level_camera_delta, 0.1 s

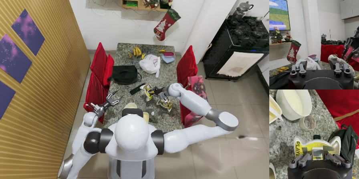R 145 1086 603, -54 76 37, -47 -63 61, 25. L -100 1016 551, 69 3 72, 72 8 -69, 62. Camera 1306, 1 86 50, 100 -2 0

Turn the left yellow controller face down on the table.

R497480489512490512475 L510491499505511500493
